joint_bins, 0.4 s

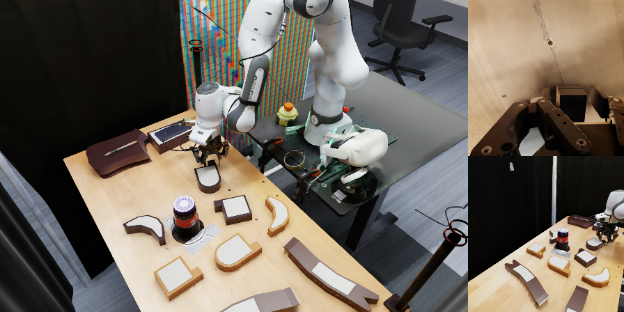R joints -6 20 -5 -142 5 163 -90, 462 -98 17, 0 -2 -100, -97 26 -1, 52. Camera 882 754 940, -38 -63 -68, -85 52 0

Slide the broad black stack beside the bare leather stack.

128 128 128 128 128 128 128 152
